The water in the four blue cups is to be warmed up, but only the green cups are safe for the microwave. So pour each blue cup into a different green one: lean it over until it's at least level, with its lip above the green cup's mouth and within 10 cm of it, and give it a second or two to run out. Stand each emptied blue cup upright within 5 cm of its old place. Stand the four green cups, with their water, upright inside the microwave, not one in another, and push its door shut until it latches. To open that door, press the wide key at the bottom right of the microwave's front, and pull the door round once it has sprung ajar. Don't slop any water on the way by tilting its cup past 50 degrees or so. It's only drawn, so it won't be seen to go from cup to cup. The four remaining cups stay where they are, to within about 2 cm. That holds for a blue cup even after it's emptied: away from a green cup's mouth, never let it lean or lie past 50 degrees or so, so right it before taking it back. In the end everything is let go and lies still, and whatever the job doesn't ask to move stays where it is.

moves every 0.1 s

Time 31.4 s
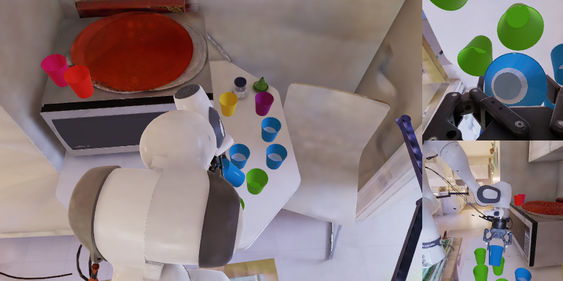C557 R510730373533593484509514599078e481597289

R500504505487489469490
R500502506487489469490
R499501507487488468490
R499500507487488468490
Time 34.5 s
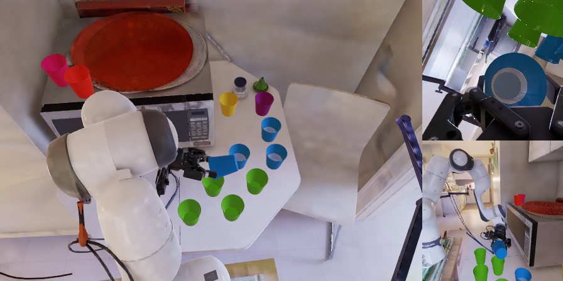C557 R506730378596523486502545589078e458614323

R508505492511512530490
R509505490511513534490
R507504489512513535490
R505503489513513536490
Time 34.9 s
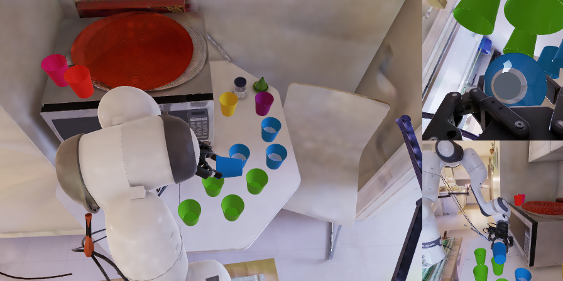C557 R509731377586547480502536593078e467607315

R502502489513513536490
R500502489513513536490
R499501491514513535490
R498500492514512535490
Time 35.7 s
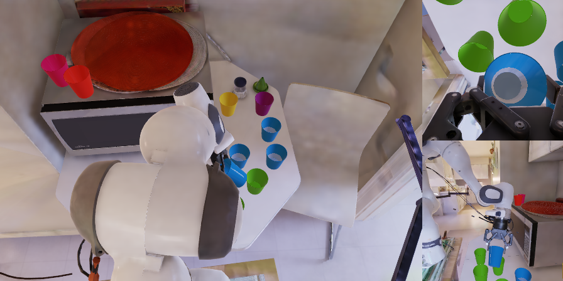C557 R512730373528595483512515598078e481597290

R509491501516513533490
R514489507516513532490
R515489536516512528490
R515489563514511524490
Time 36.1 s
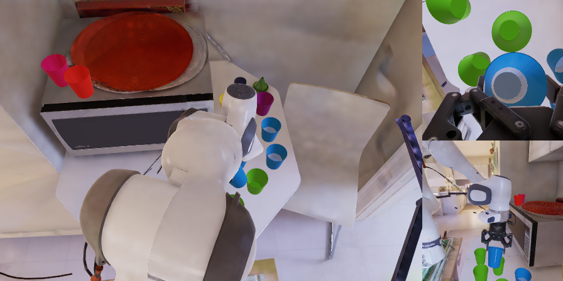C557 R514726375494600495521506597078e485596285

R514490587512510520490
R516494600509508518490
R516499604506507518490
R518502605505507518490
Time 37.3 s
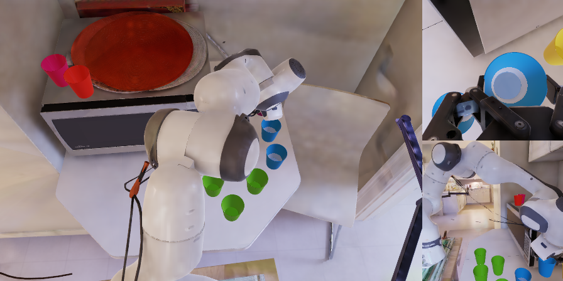C557 R520739433455588516536502593078e493623333

R505556518503502503490
R505548516503503502490
R506535516503503502490
R506526515504503502490
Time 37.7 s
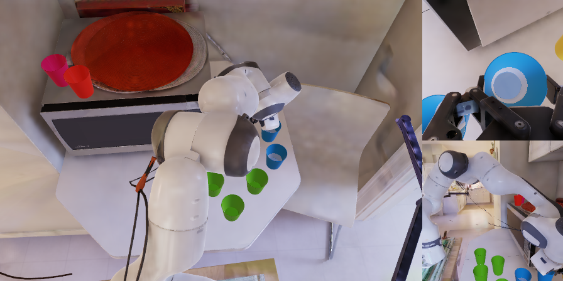C557 R520752433455588515536503593078e495630338

R506516515504503502490
R506510514504503502490
R505507513503504502490
R505506513503504502490
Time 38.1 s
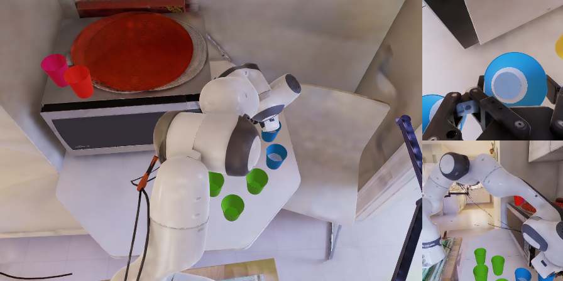C557 R520754434454588515536502593078e495632339

R504506512503504502490
R504507511503504502490
R504507509502503501490
R503506506
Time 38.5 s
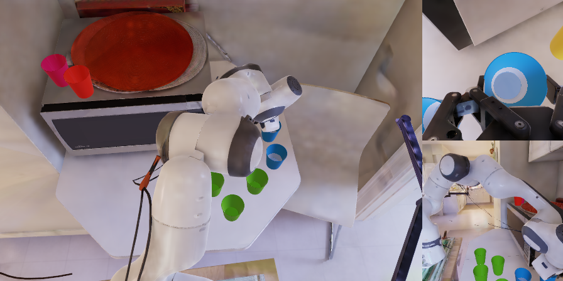C557 R521755436454587518538501592078e497633340

R502503504
R500500502
hold
hold
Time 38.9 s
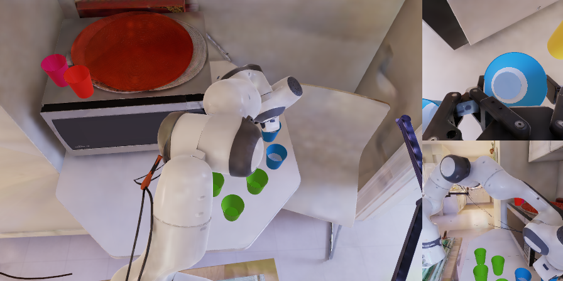C557 R521756437454587519539500592078e497634340

hold
hold
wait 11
R499499499500500500514
R499499498500500500510
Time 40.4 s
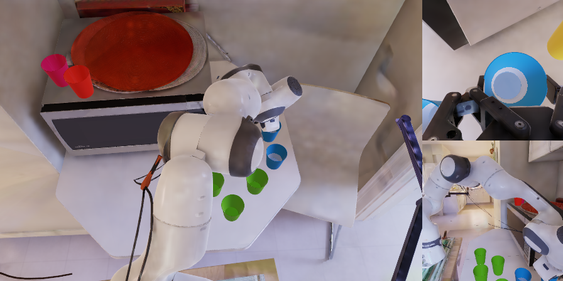C557 R521756437454587519539500592080e497634340

R500500498500500500510
R500500498500500500505
R500501498
R500502499
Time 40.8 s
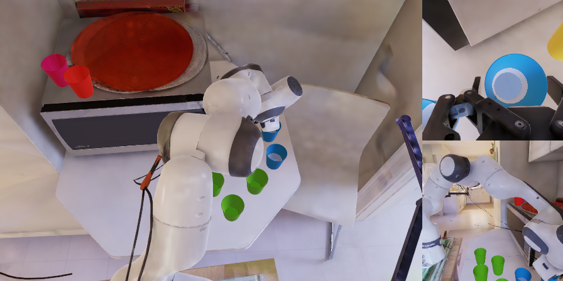C557 R521755437454587519538500592087e497633340

hold
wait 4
R509495497
R519489493
R524471489
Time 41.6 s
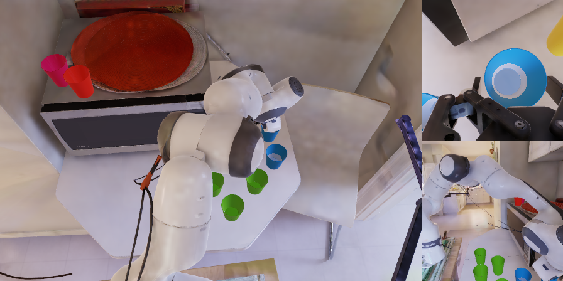C557 R524754436455587520539499592087e497632339

R525454487500501502500
R530446472502507505500
R537446456503512508500
R544458440504518511500
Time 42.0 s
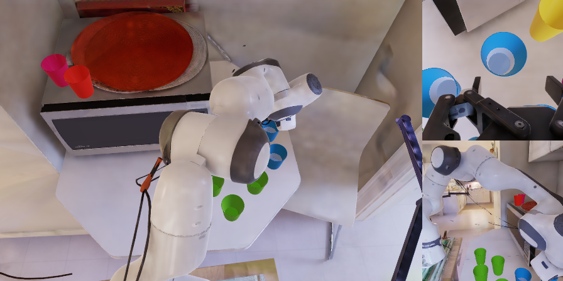C557 R536742431457586527547496588087e500626333

R546469433506522514500
R546485431508524515500
R545497432509524515500
R538507442508522513500
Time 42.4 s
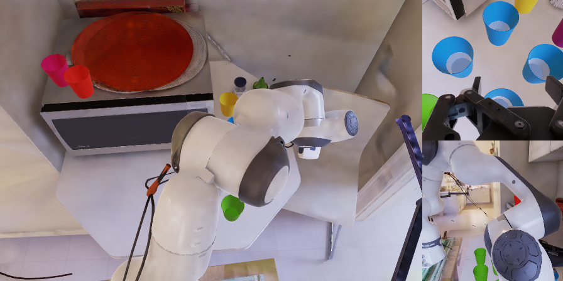C557 R553739411456578544568497573087e506618322

R533512451507519512500
R522511467506514509500
R515507479505510507500
R506502491504505505500
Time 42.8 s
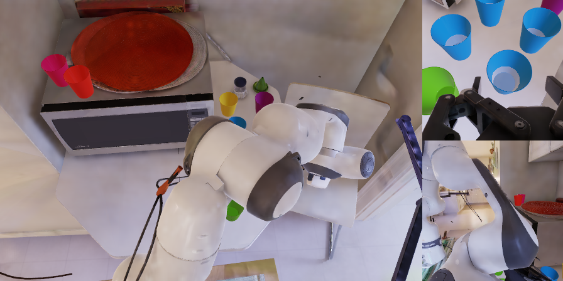C557 R562743399459573554579499562087e510617318

R502498499503502504500
R499496503502500503500
R499495505502499503500
R499495505502499503500
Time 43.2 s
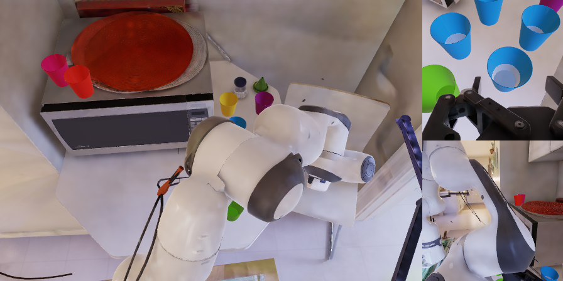C557 R562744398459573555580499560087e511617318

R499495505502499503500
R500495504502499503500
R502496504
R503498503
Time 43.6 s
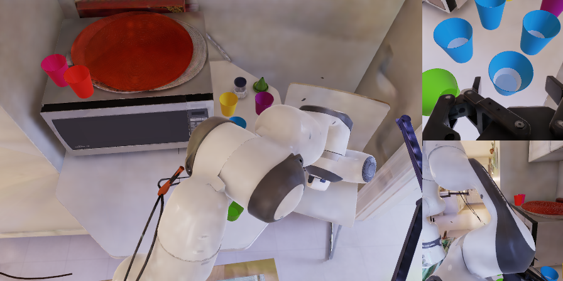C557 R561743399457571556579500561087e511617318

R503500502
R502502502
R500504502
R500504501
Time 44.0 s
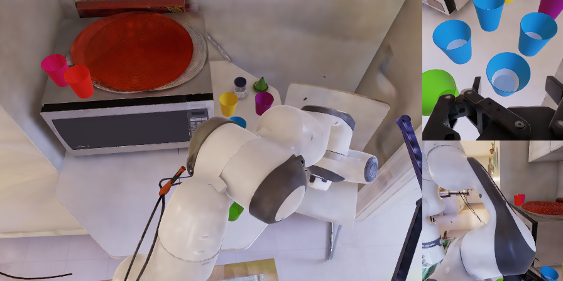C557 R562742399457570557579500561087e512617318

R500504501
R501502500
hold
hold
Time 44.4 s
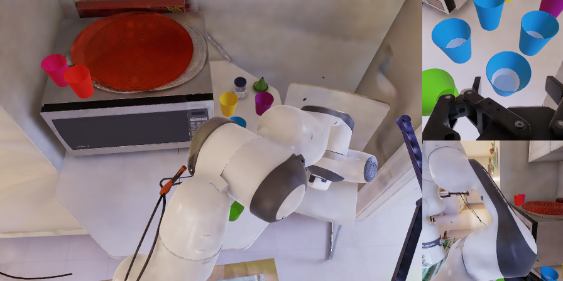C557 R562743399456570556579500561087e512618318

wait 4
R498510500
R497520501
R496532503
R496540505500501499500
R495537511
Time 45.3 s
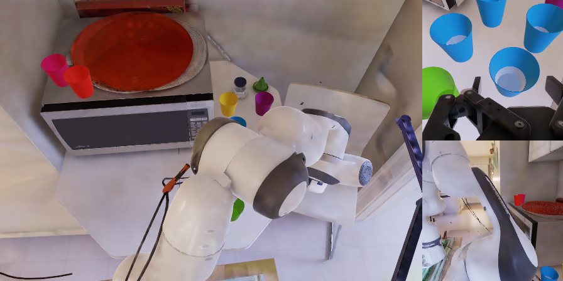C557 R560750400455569556579502561087e514621321

R494531515500501497500
R493522519500500496500
R493516521500500496500
R496510515499500496500
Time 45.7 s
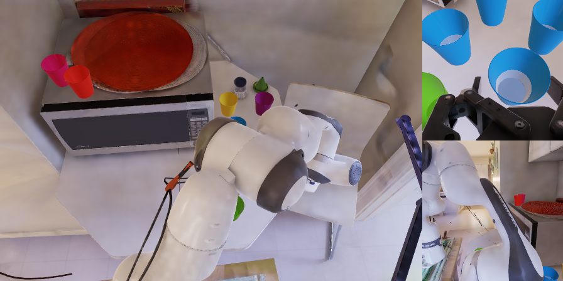C557 R556755404454569556579502561087e515625324

R500508509499501496500
R503506504499501496460
R504505502499502497460
R504505502499501497460
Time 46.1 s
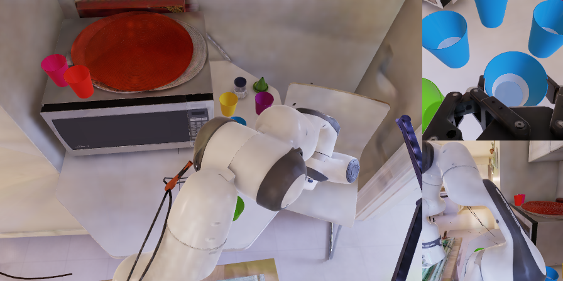C557 R556756406455569556579502561076e514625325

R503506501499501497460
R503506501499501497460
R502506500499501497460
R501506500
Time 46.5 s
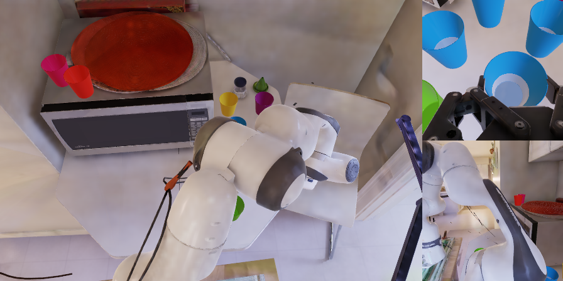C557 R556756406456569557580501561077e514625325

R501506499
R500506498
R500506497
R501491496
R502476494
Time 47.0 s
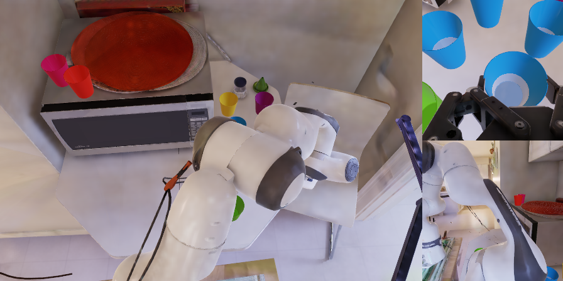C557 R557756407457570557580500560077e514624325

R501453493
R497430492
R484414480503497498490
R470406468506494496490
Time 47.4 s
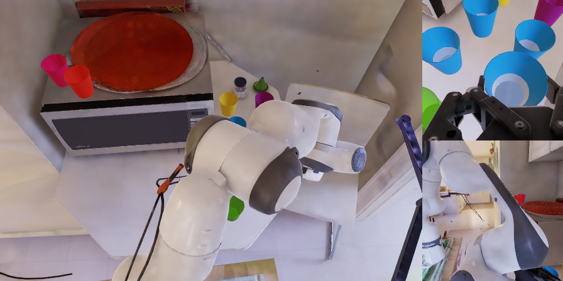C557 R559741408460571558579495561077e510618319

R449423447511491493490
R435442432515488490490
R425469420518485487490
R420486417520485486490
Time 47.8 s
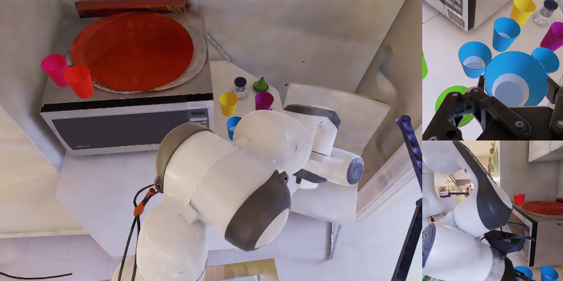C557 R546727393460567563571478568077e500604302

R425494424520486487490
R432496432519488487490
R447493448516491490490
R459490461513493492490
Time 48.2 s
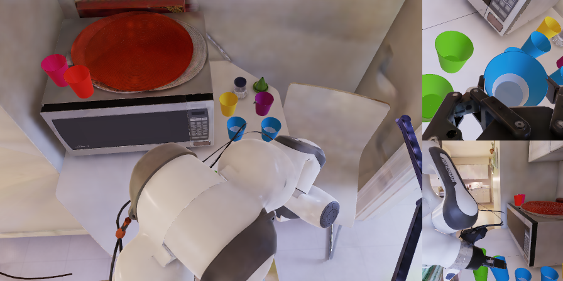C557 R531730376460562567559462571077e494598289

R474487476510496495490
R484486486507498497490
R491487493505500499490
R494488495504500499490
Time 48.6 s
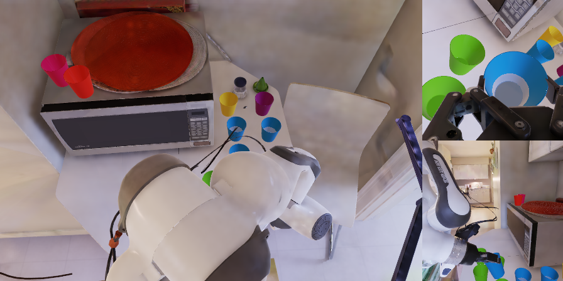C557 R525729371460560569555456571077e491597283

R496489496504500500490
R496490496503500500490
R496491496503500500490
R497493497
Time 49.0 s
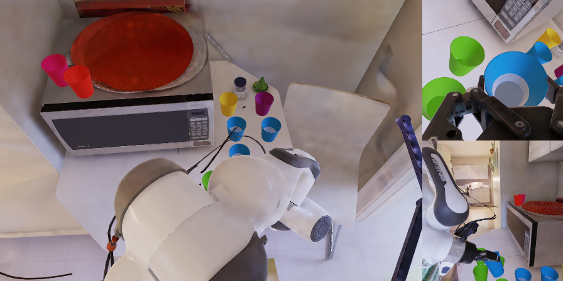C557 R525728371460559570555454570077e490596281

R498495498
R499497499
hold
hold
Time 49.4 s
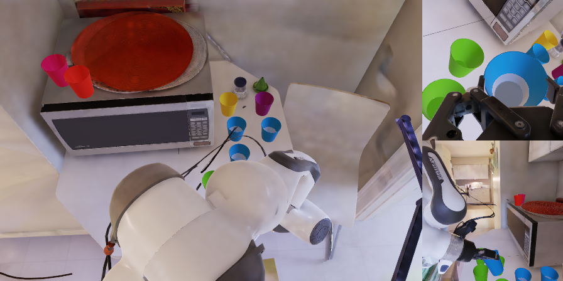C557 R524726370461558571555453569077e489596279

hold
R499501501
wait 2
R500502501
R500502501
R501502501
R501502500
R501502501
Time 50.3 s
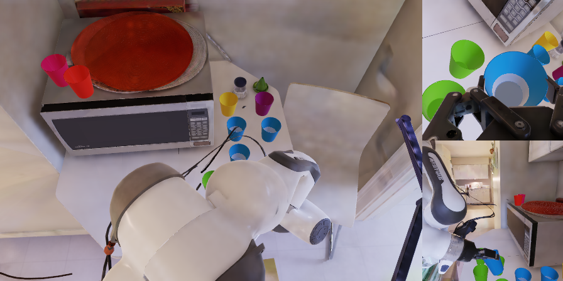C557 R524726370460558571555453569077e489596280

R501501501
R502501501
R502500501
hold
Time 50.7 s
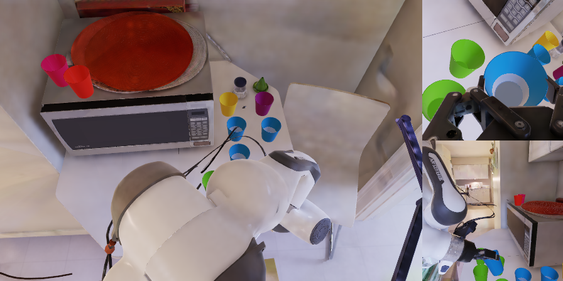C557 R524727370460558571555453569077e490596280

hold
hold
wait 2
R497501497503498497490
R494501494507496495490
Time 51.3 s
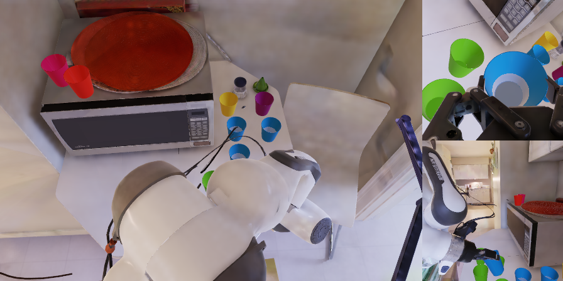C557 R524727370460558571553452570077e490596280

R490503489512492491490
R486504485517490488490
R486505485521488485490
R486506487524487483490
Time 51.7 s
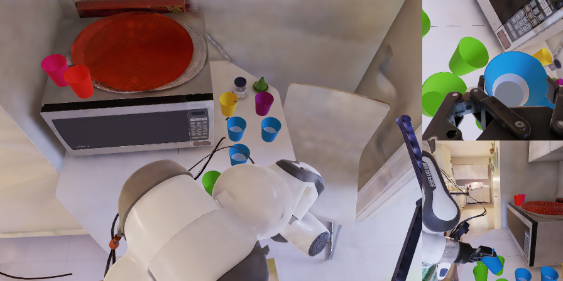C557 R521727367457551574537435566077e492596281

R489506490525487482490
R491507493525486481490
R493507495525486481490
R494507496525486481490
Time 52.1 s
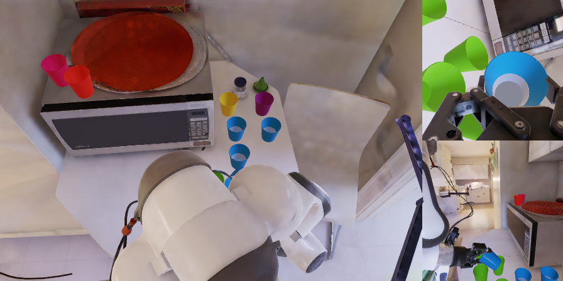C557 R517728364452539579513415550077e496598286

R496507497525486481490
R497507497524486481490
R498507496524485481490
R497507495524484481490
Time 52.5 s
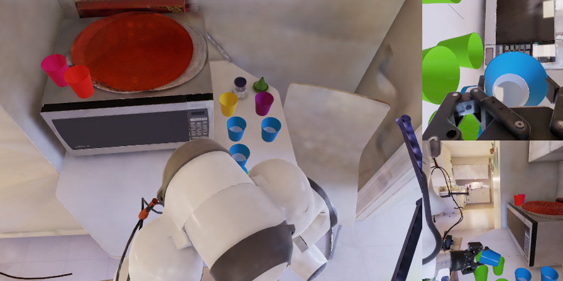C557 R516729363447528580490404526077e503601293

R496506492524483480490
R496506490523483480490
R496506490523483480490
R496505490524483481490
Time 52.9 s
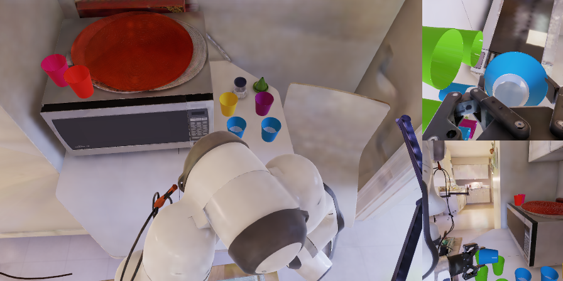C557 R515729361439520577468405499077e509606299

R496504491522483482490
R496504492520484484490
R496504494515487488490
R495503497512490491490
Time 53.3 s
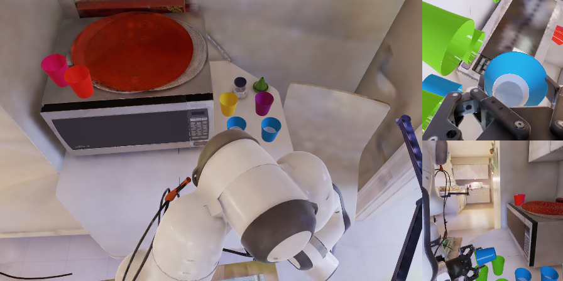C557 R515730358433515572457413478077e513610303

R495502499507493494490
R495501499504495496490
R496500500502497498490
R496499500
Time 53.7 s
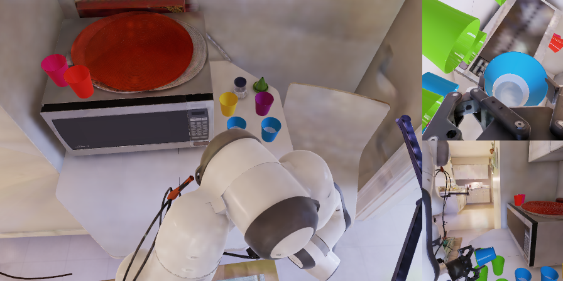C557 R514731358430515570454416472077e515611305

R496499500
R496499500
R497499500
hold
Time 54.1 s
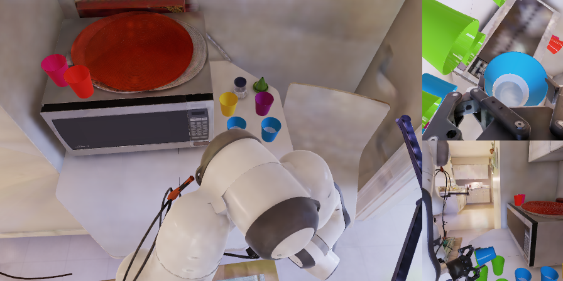C557 R514731358429514569454416470077e515611304

hold
hold
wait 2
R501499502497502502490
R501499503493505505490
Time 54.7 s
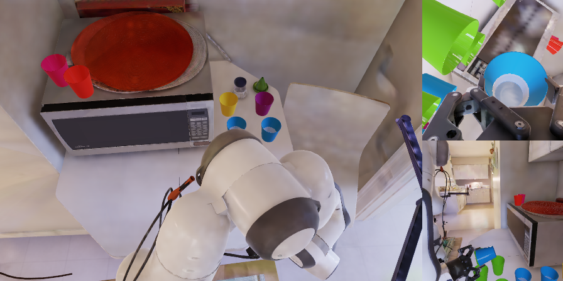C557 R514730358429514569454416470077e515611304

R502499505487509510490
R503499508482513514490
R504499510477517516490
R504499512475519517490
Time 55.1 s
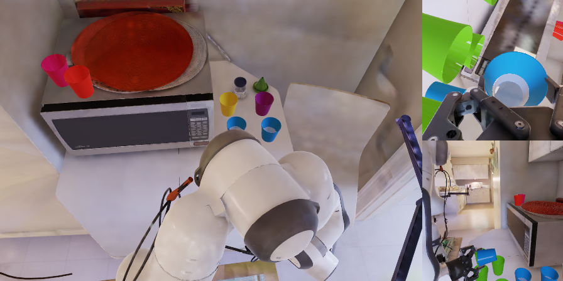C557 R515731359433516572464407487077e514610303

R503497513473520518490
R502496513472521519490
R502496512472521519490
R503495510472521519490
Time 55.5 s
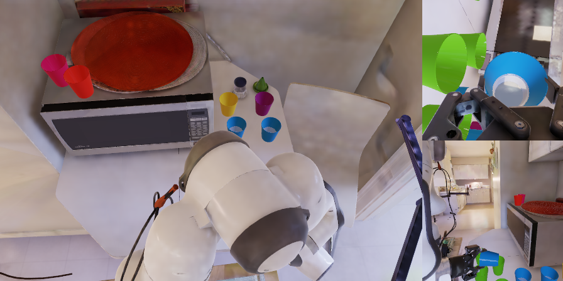C557 R516731362441525577481403517077e508605298

R503494509473522520490
R504493508473522520490
R504493507473522520490
R504493506473522520490
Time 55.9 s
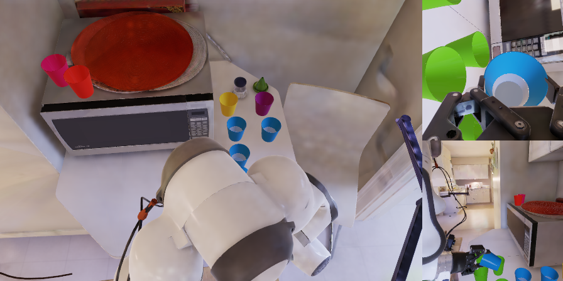C557 R518731364449536578503410543077e501600291

R503492506473523520490
R502491505473523521490
R502490507473523521490
R503490509474522521490
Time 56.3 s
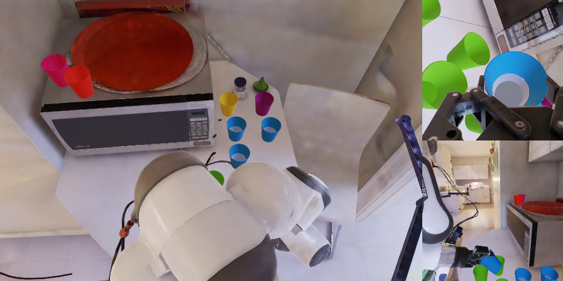C557 R521729366456547576529427562077e494597284

R507491514474521521490
R511492518473520521490
R527492533473519520490
R541491547474519519490
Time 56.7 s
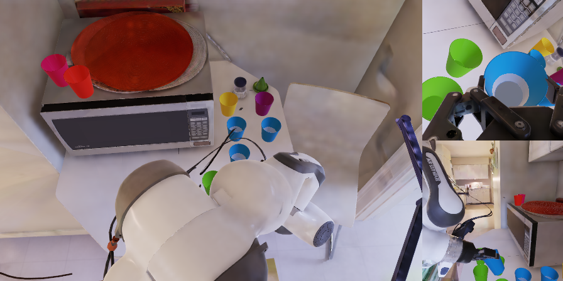C557 R526725372459556572553451569077e491596282

R553492560474518518490
R559498566474517518490
R562506569474516518490
R562513571475516518490
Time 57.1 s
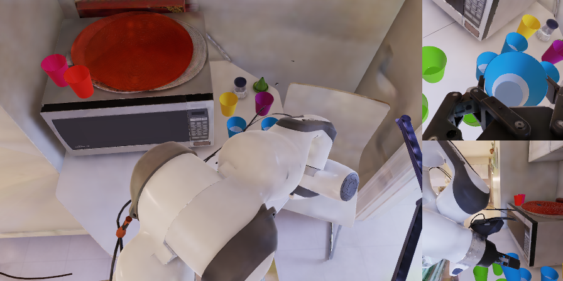C557 R543718389460565565570475567077e495599292

R553531564478513517490
R545547557481511515490
R530564540486508512490
R517573527490505509490
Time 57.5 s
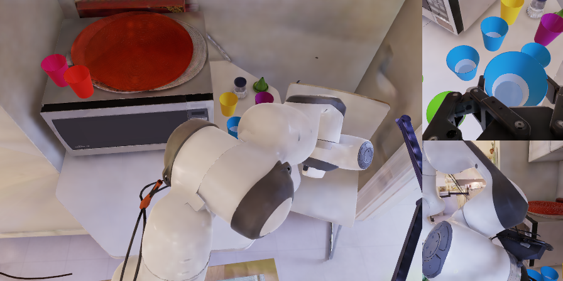C557 R555726402459570559577492563077e503608309

R508573517494503506490
R503568513497503505490
R502555512500503504490
R502545512501503502490
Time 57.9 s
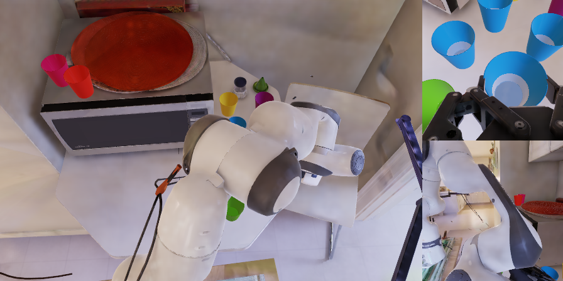C557 R556748403456572554578500563077e510619321

R503533511502503501490
R503523511502503501490
R503514511502503501490
R502508510502503500490
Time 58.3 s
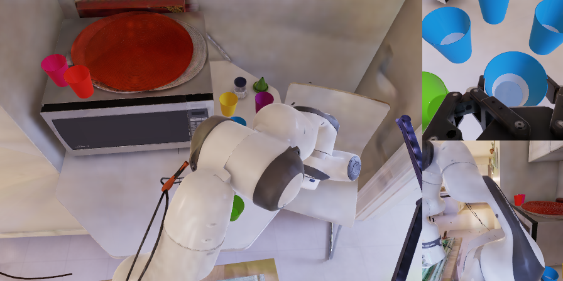C557 R557754404456572554578501563077e513623324

R501504509502503500490
R500503509502503500490
R500503508501503501490
R499504508501503501490
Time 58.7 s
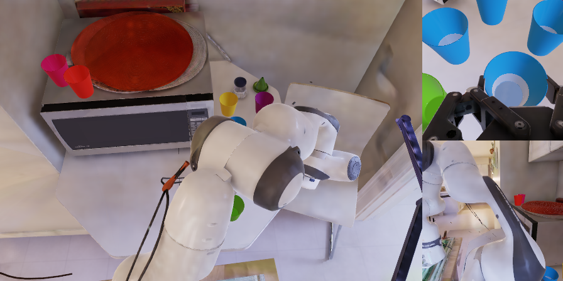C557 R557754405456571555578500562077e513624324

R500504506
R500504504
R500503502
R500502501
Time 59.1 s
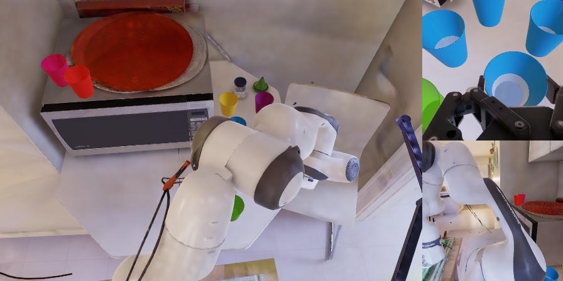C557 R557755406456570556579501561077e513625325

hold
hold
hold
R500500500500500499514
R500500500500500499511
